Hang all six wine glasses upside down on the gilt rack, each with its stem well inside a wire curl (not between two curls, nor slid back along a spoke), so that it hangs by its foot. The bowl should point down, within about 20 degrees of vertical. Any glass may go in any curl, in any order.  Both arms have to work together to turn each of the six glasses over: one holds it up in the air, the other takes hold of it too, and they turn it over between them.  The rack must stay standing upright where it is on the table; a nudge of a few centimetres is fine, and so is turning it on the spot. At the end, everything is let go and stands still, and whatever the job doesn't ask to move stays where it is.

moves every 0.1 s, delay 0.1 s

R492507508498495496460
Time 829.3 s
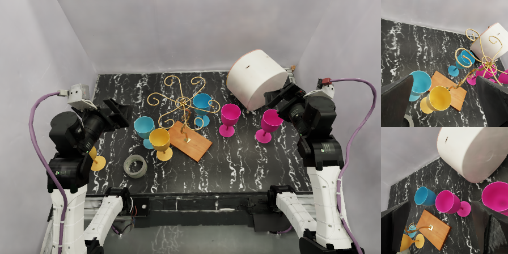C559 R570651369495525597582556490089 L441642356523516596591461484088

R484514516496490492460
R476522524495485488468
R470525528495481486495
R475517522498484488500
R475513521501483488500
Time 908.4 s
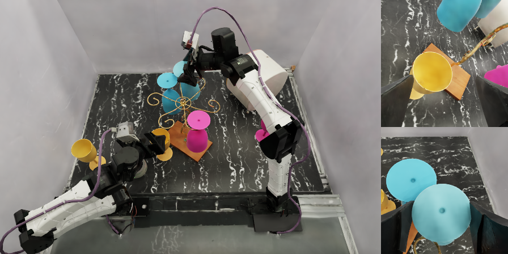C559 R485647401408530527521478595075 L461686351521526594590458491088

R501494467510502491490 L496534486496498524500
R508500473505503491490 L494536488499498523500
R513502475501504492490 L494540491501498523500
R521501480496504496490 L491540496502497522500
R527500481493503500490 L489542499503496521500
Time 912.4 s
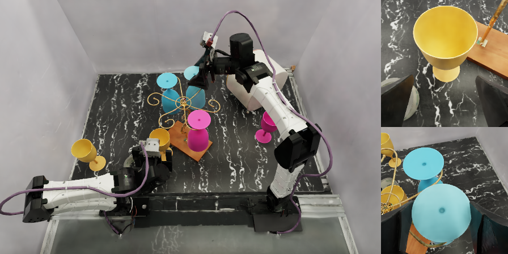C559 R496648397405521524525499597075 L461706345507535594600503491088

R500496497
R500503500
R499507502
R500507502
R500506502
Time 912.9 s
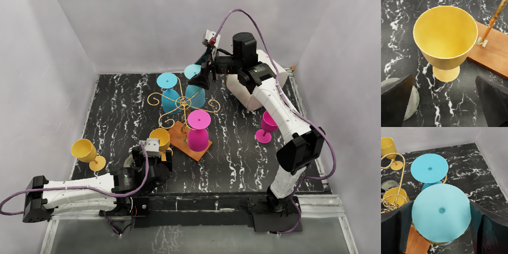C559 R496644395405519524524497597075 L461706345507535594600503491088

R500505502
R500505502
R500504502
R500504502
R500504502
R500504502 L507501509499502498500
R500503502 L514502517499504497500
R499503501 L514505528499504497500
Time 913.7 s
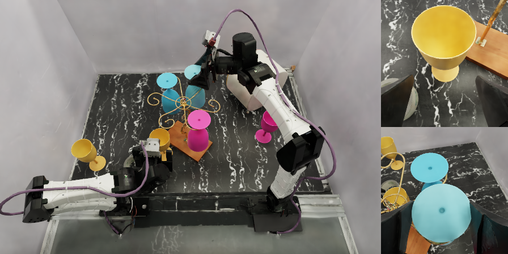C559 R496645395405519524524497597075 L461707346508535593600502491088

R499503501 L514504532500504497500
R499503501 L514502525501505497500
R500503502 L514500522502506497500
R500502501 L513498520503505497500
L509497521503503497500
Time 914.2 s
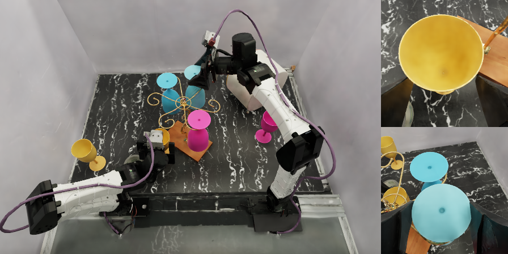C559 R496646395405520524524498597075 L463711355508538592600501490088

L508498518502503498500
L506498514502502498500
L504498511
R500498500 L501500510501500499500
L500501510
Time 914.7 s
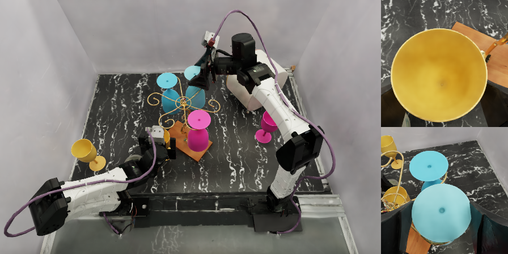C559 R496646396405520523524498597075 L464713360509537592599501490088

L499502510500499500500
L499501510
L500500507
L501497505
L502496503
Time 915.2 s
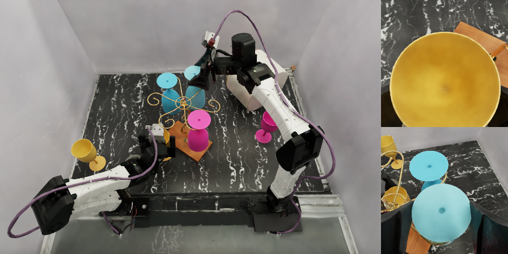C559 R496646396405520523524498597075 L463715363507539592600502491088

L502496503
L502496503
L501497503
L501497503
L501498502
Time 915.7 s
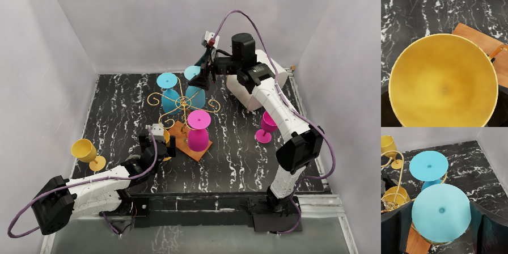C559 R496646396405520523524498597075 L463714363508538592600501491088

hold
hold
hold
hold
R500505500 L500499500500499500468
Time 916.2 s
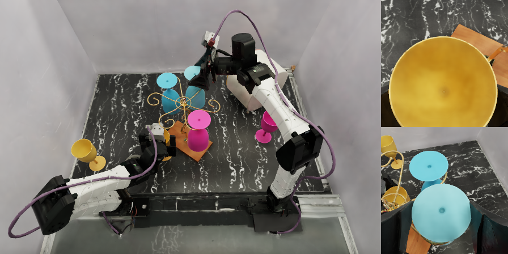C559 R496646396405520523524498597075 L463714363508537592600501491088

R500511501500500500490 L500499500500499500468
R500517500 L500500500500499500476
R501521499499500499490 L500499500500499500477
R501517499 L500499500500500500477
R501510498
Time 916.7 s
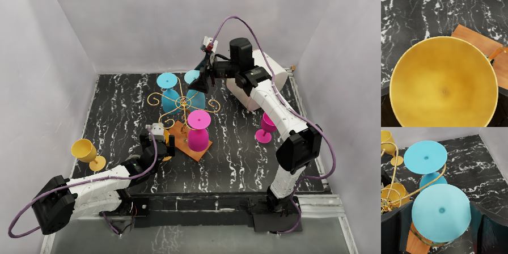C559 R496653396405522523524501597075 L463714363508537592600501491080

R501502497503500501490 L495487499500498499490
R502500496 L490474498499497498490
R502501496501500499514 L482463496499495496490
R502501496501500499514 L475454495499492492490
R502501496501500499513 L471458493498492492490
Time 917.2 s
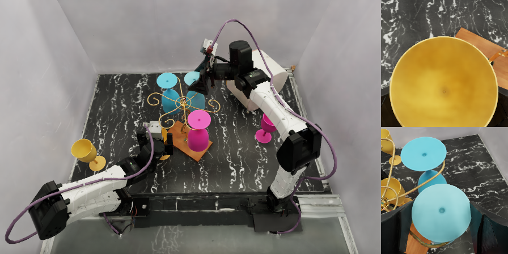C559 R496654397405521523524500597081 L461707363507537593600499493080

R502501496 L471464490495493494490
R502500496 L474467489493495496490
R502499496 L476466488492496496490
R501499497 L484476490493498497490
R507489496 L483468489492498496490
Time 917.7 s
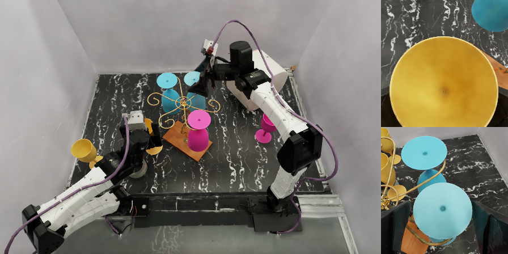C559 R496654396405521524524498597088 L451690361500538592600491504080

R513480496 L482459489491498496490
R512474494495499501500 L482450490491498496490
R509466492494499503500 L485448490492498495490
R506468490491498504500 L488459489490500497490
R502482491490497503500 L493482490490501499490
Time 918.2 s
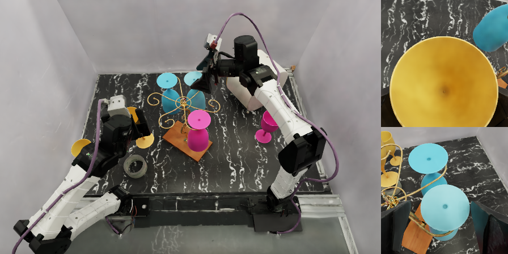C559 R499647394405521524525499597088 L444670360497542591598486509080

R498492487486497505500 L494481491490501498490
R494500486483497506500 L495476490491502497490
R492503483480497508500 L493462492492501495490
R493499486485497507500 L495467493496501495490
R495493479487497510500 L498471493494502494490
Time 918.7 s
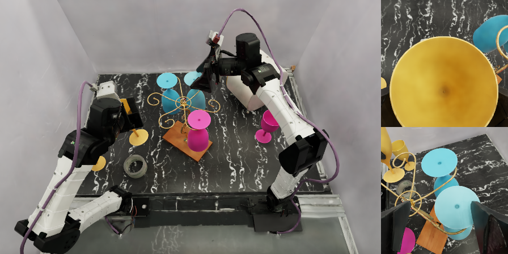C559 R499645391405521521524514596088 L440658359497550587598484513080

R496487472489498513500 L499474493492502494490
R498487464488498516500 L498461494492501492490
R497483473492498513500 L499467494496501493490
R496480474492499515500 L503472493495500490490
R496481475491501515500 L505474492493499487490
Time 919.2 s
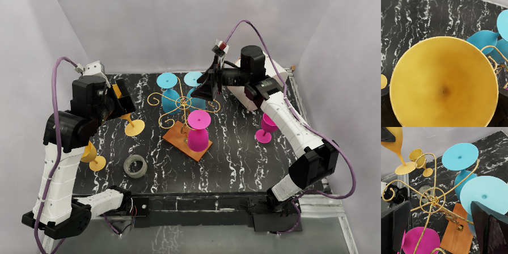C559 R499644380403513520523529593088 L439644360498555584597480515080

R497489472488502515500 L505466494495498484490
R496481472486504517500 L510463497498496480490
R495472475486507520500 L514470494498496477490
R493469480484509522500 L520473495500496474490
R492468484482511522500 L522473498503494472490
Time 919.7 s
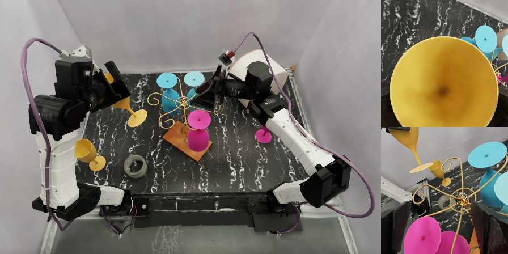C559 R499641367402500521519546587088 L441631362504556583590463520080

R491467492480511523500 L524474501505494472490
R492468497479512523500 L527470505507494471490
R493471502479512524500 L531465511509495471490
R494473504478511524500 L533459518512495470490
R496474506480510523500 L536457522514495471490
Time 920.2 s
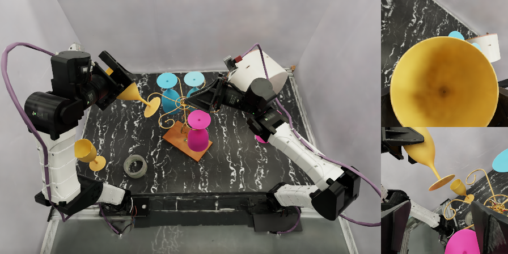C559 R495632360407485533515567573088 L449624363513550586574438525080

R497475507481510523500 L536456524515494473490
R499479507485508519500 L529460521514494477490
R500482507486507518500 L531464519513493480490
R502484507487507518500 L533467517513491482490
R502486506487506518500 L538469515513490484490
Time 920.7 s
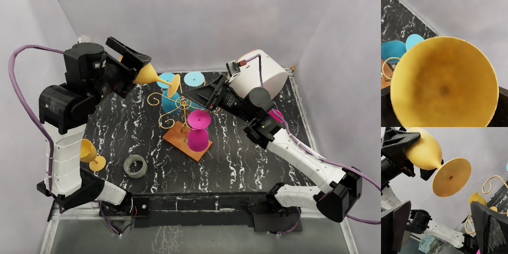C559 R494627359414475545506581558088 L463614369521535591556419519080

R502487505486506519500 L535474506513488487490
R503487506487505519500 L526479500512485491490
R504487506488505518500 L516482493511484493490
R504488506491504515500 L506481494510485494490
R506488505489504517500 L496485501507487494490
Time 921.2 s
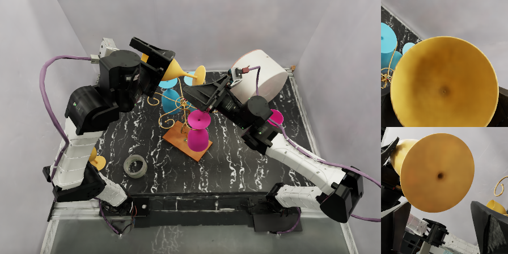C559 R494625359422469554495589545088 L480609367518523595549414512080

R507489504487504520500 L492490505505489496490
R509490503484505524500 L493493505503493496490
R511490504483505526500 L496495503502496497490
R513489506483506525500 L498496503502497497490
R515489507485506524500 L499497502501498498490
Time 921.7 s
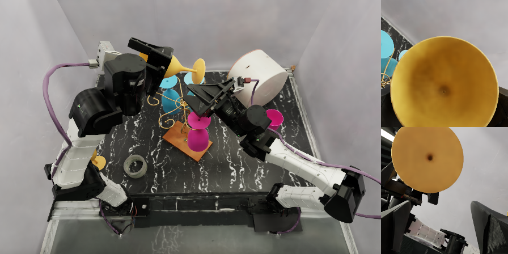C559 R496624358431464563480593531088 L479607368510519598546412512080

R514490507487505522500 L500497501
R514492506488504521500 L499496500
R512494506488504520500 L500497499
R510495505490503516500 L499496499
R507495504493502512500 L499497498
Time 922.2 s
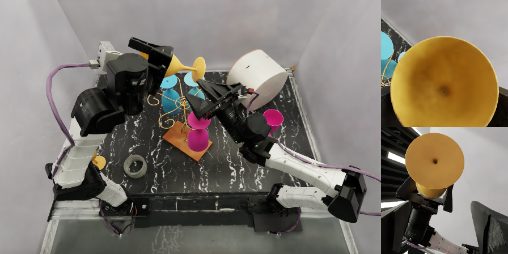C559 R500622358444461573462591519088 L479607369508518598545412513080

R504496505496501508500 L499497498
R501498504498500506500
R498500503498499504500
R497500503499499503500
R497501503
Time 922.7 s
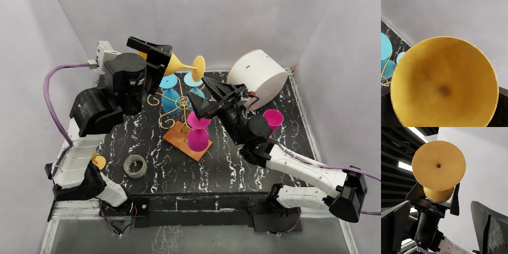C559 R502620359448460575456588517088 L478606368508518598544411512080

R496502503
R496504503
R497503502
R498501501
R500500500
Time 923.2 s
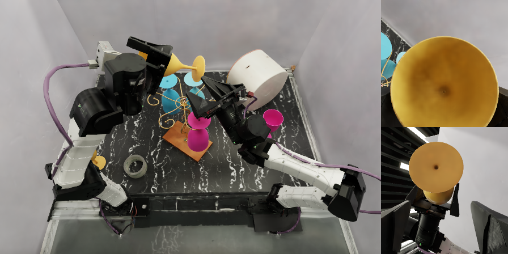C559 R501621359448459575454588516088 L478606368508518598544411512080

hold
R501493509
R503485518500500501500
R501483524
R500482522
R497486515501496500500
R496490511500496499500
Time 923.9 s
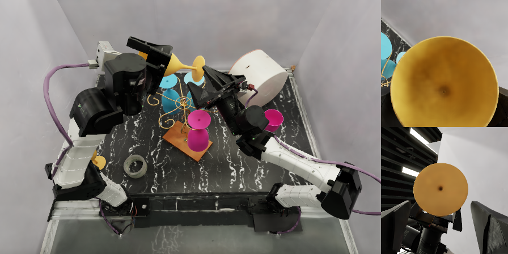C559 R502618367451459577454587517088 L478606368508518598544411512080

R496491506500496499500
R497491504501497499500
R497491504501497500500
R498492507
R498491508
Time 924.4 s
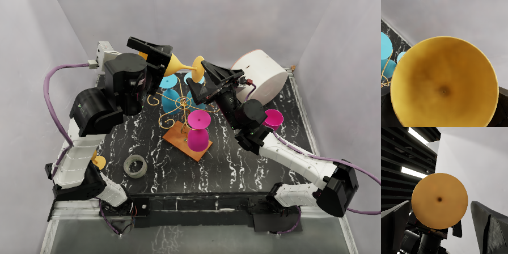C559 R502618371450460576454587515088 L478606368508518598544411513080

R498490507
R499488503
R500489501
R500490499
R500490498
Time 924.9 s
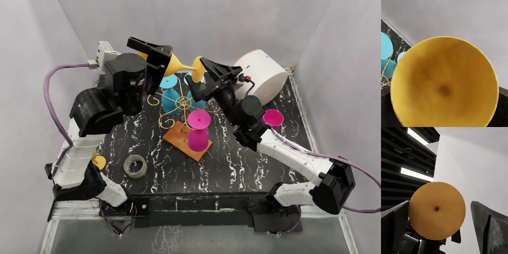C559 R501618374449460576454587515088 L478606368508518598544411513080

R500490498
R500490498
R501491499
R500496500
hold
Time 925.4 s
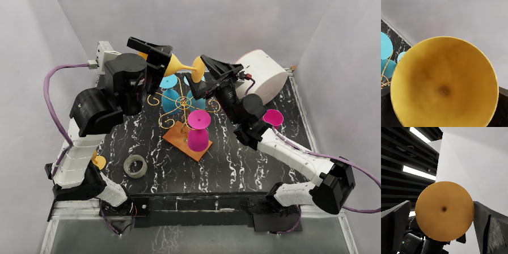C559 R501615373449458575452587516088 L478606368508518598544411513080

R499503500
R499502500
hold
hold
hold
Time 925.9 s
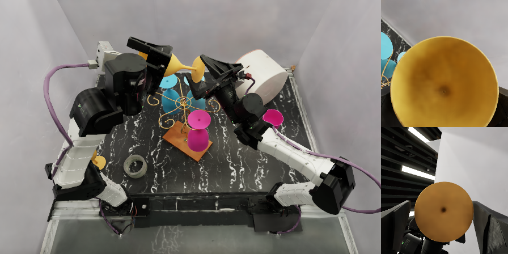C559 R501615373448459575453587515088 L478606368508518598544411513080

hold
R500500500500500500467
R500500500500500500467
R501500500500500500476
R501499499500500500481
R501499499500500500481
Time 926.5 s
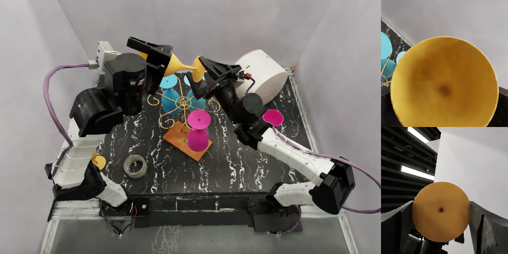C559 R501616373448460575454587515075 L478606368508518598544411512080

R501499499500500500481
R500498500501500496490 L499503500502500496490
R500497500503500491490 L498505500503500491490
R500494500504500484490 L497508500504500484490
R502489500505500480490 L498507501505501480490
R503488500506501477490 L501508501506502477490
R504488499506502476490 L503509502506503476490
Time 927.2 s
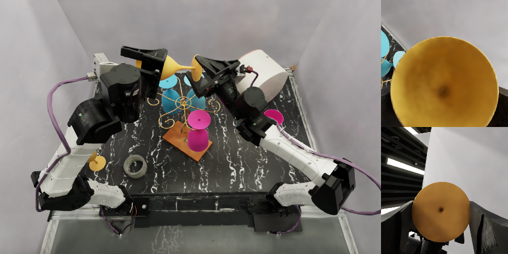C559 R499615374441465572467593518075 L476609368508512599530405510080

R504488498506502476490 L505510501506504476490
R504487498506502476490 L506510502506504476490
R502488498506502476490 L507511503506503476490
R500489499506501476490 L506512503506503476490
R497490500505501476490 L505513503506502476490
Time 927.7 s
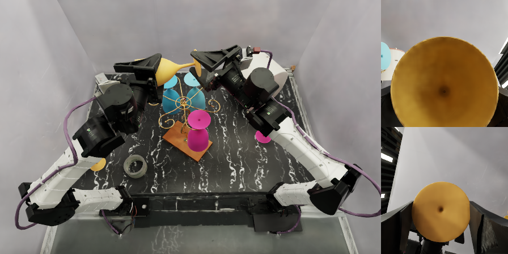C559 R500610373432479570497597526075 L475612367510501599499400501080

R496491500505501476490 L505514504506502476490
R495492499505501477490 L506514504506502477490
R496494499504501479490 L507514504505502479490
R497496500503501484490 L507512504504502484490
R496497498503501486490 L506511503503502486490
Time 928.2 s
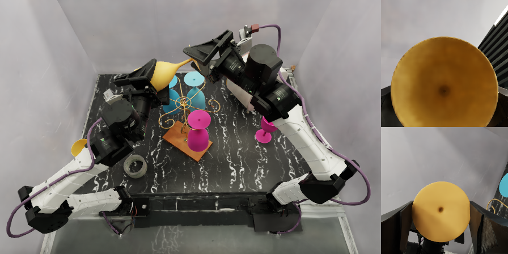C559 R498606374428495569525591534075 L475616368509489599469405493080

R495497498503501486490 L505512503503501486490
R495497497502501488490 L504511502503501488490
R494498497502501488490 L504510502503501488514
R495499497501501490490 L505510502502501490509
R496500498501501493490 L505509502501501493509
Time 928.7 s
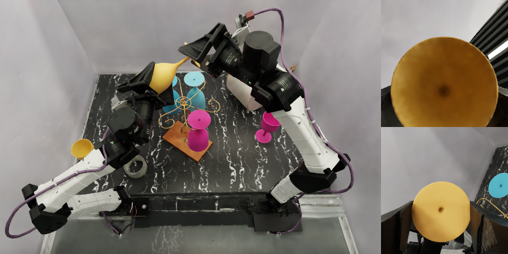C559 R496604374428504569539584537075 L476618368507483598454412489084

R498502499501501495490 L503508502500500496500
R499503499501501497490 L504508502
L503509503
L504510503
R499497500 L504510504
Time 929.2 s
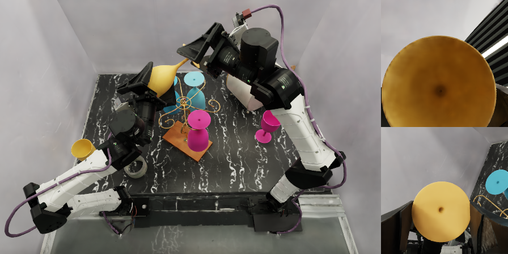C559 R496605373428508569543583536075 L476618368507481598449415487088

R499497500 L504509503
R499497500 L503507503
R499498500 L502505502
R499498500 L501502501
R499498499
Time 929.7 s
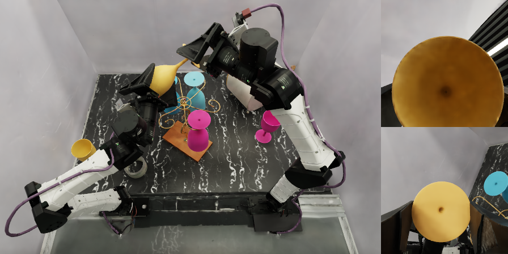C559 R496605373429508570545581537075 L477620369507482598449415488088

R499498499
R499498499
R499498499
R499498499
L499503485
L498506471
L496506465
R501497502 L491506461501500503500
R502496503 L486507462501498506500
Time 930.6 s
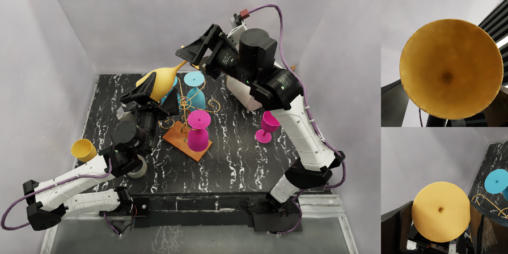C559 R495605372428508568545581538075 L478621360510482598448415490088

R502498503 L485507464501497507500
R503500503 L478503475501499513500
R503502503 L471500489501499519500
R502502502 L468501499500500526500
R501503501 L473502501500504531500
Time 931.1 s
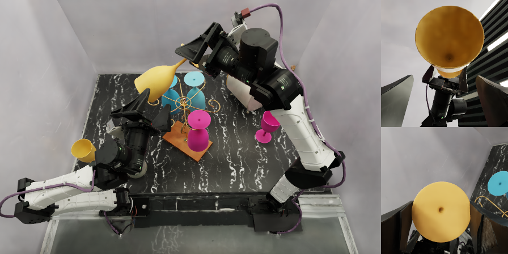C559 R495604372427506569543582538075 L472623349513483598456411490088

R501502501 L482500501499508534500
R501502501 L490504502497510536500
R501504501 L495505505495511537500
R501504500 L496502505494513536500
R501504500 L501500509494514537500
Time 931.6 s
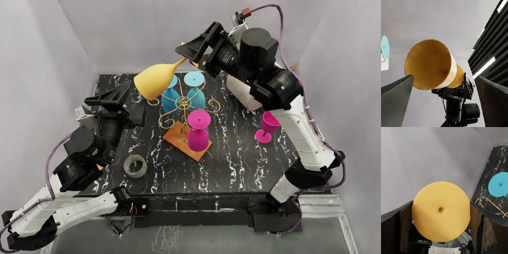C559 R495603373428505569543582538075 L459619352516488598485402490088

R501504500 L505500511494516537500
R494508490501498495490 L507501512496518536500
R487511479502497492490 L505499511498520534500
R481515467504495489490 L503500505502520530500
R478517459504494487490 L503498499505520527500
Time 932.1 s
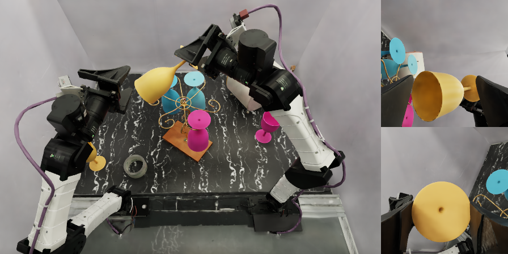C559 R493606370427508568545580539075 L452617363522504598522403499088

R483517462505495487490 L504497494507519523500
R489517463505496486490 L502494493508517521500
R491517463506497487490 L499491492510515519500
R492517462506496487490 L497491493511513518500
R493519461507495486490 L500492492510510513500
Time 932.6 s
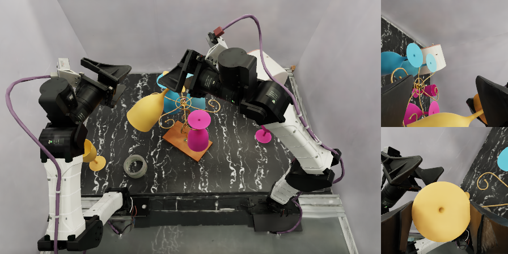C559 R483612354422517560552571548075 L449620367534511594544410494088

R496521463508495485490 L504489490508508509500
R498521467508496486490 L506487489508506506500
R501526469509495484490 L504487491507504505500
R503530472510494483490 L503487492507503504500
R506523481508496486490 L502487492506502503500
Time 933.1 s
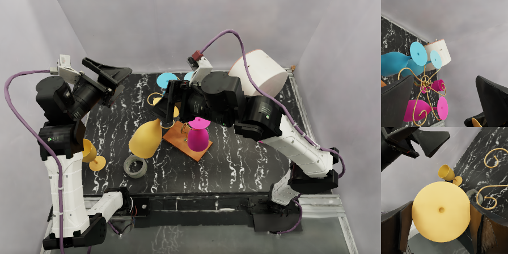C559 R478621340419527553558557559075 L449621366539511591549414489088

R509527484509495485490 L501488493506502503500
R511530486511495484490 L500490495505501502500
R512536488513494482490 L500493497503500501500
R511534490513494482490 L500496499
R510523496512496486490 L500497500
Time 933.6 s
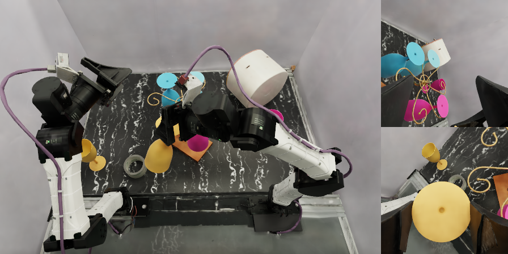C559 R480634333422539549562538569075 L449618365541508591551416484088

R509518501512497488490
R509515502512497489490
R509514502511498490490
R507510501510498492490
R506504500508499495490
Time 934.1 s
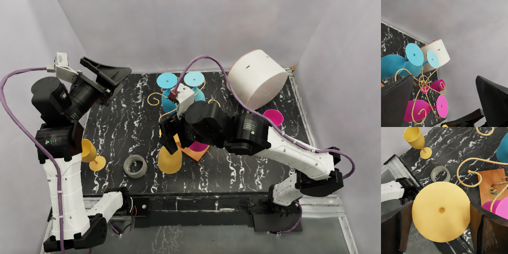C559 R481643334426546550563520575075 L449618364541507591552416484088

R506501501507499496490
R505501502507499496490
R504504502508499494490
R504506503508499493490
R503507502507500494490
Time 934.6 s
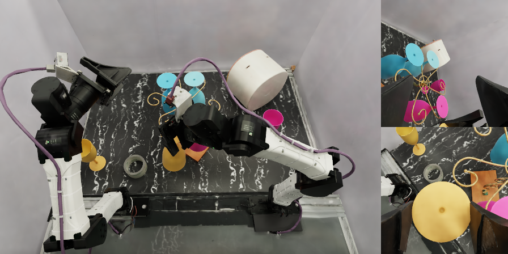C559 R481645335428546551562511578075 L449618364540507591552416484088

R502507501505500495490
R501507500503500496490
R501505499502500497490
R501505499502501498490
R501505499
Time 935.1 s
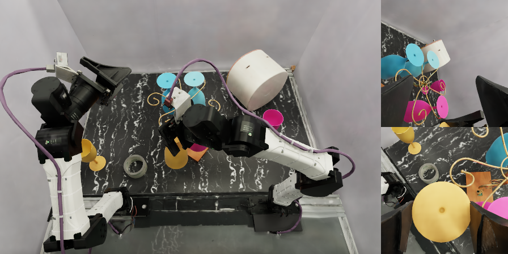C559 R482645335428546552561506579075 L449618365540507591552416484088

R501505499
hold
R501498501
R500497501
R500497500
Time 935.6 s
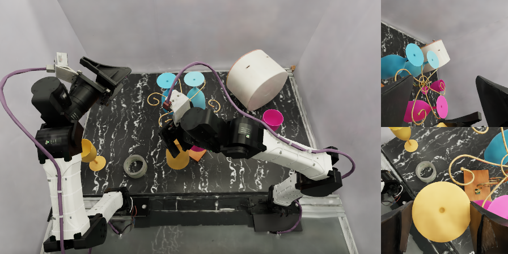C559 R482647335430548553562503578075 L449618365540507591551416484088

R500497499
R500498499
R500498499
R500497500
R500497500
R500497500
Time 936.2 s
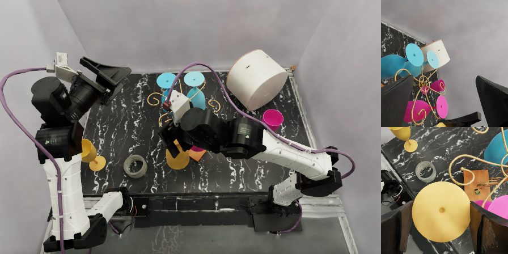C559 R482647335430547554562503578075 L449618365540507591551416484088

R503496510
R507496519499499503490
R510496528498499505490
R511496532498499507490
R508495528498497509490
R504495524498495512490
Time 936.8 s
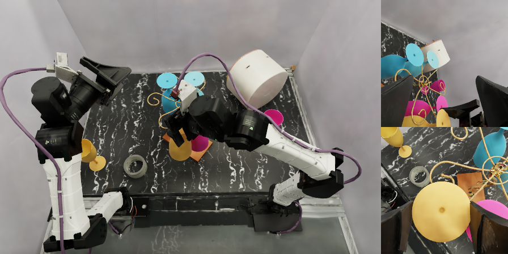C559 R486646345431545556565506576075 L449618365540507591551416484088

R501496523498494513490
R499496523499494513490
R492494520499494510490
R486494518500494507490
R480497515499494502490
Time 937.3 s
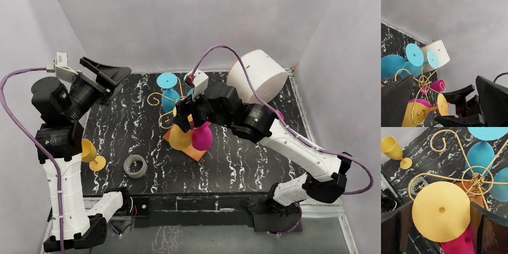C559 R489647355426538555564516575075 L449618365540507591551416484088

R476501515499495497490
R472503514498496494490
R474505510498496492490
R477508505497497491490
R479510501497498490490
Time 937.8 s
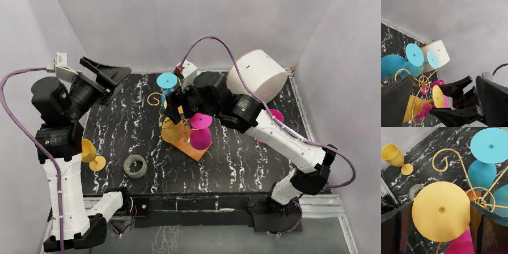C559 R481645361425538554562514577075 L449618365540507591551416484088

R478512496497498490490
R479513495497499489490
R482513493497500490490
R485513493497500491490
R488512490498501492490
